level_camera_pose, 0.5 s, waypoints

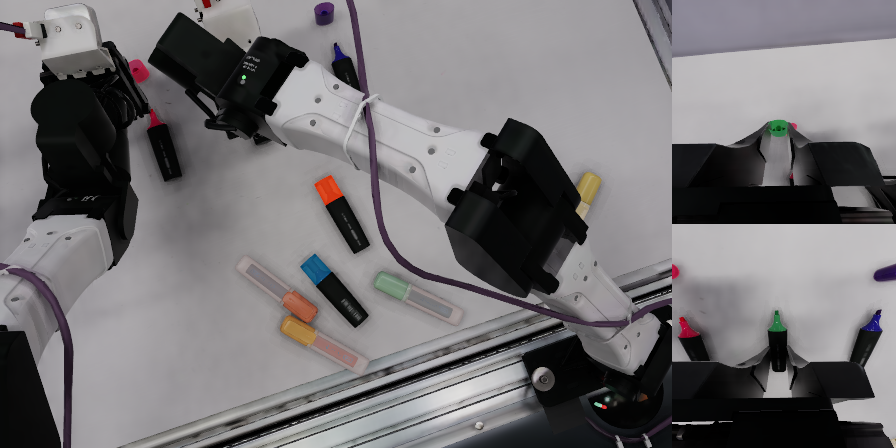R -106 716 249, -16 88 44, 94 1 33, 26. L -278 669 291, -21 33 92, 98 0 22, 26. Camera 734, 0 99 14, 100 0 0
R474679312484588544594501533026 L431667323479533592598500522026

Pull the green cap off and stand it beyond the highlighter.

R474679312484589544595501532014 L430667323480534592598500522009
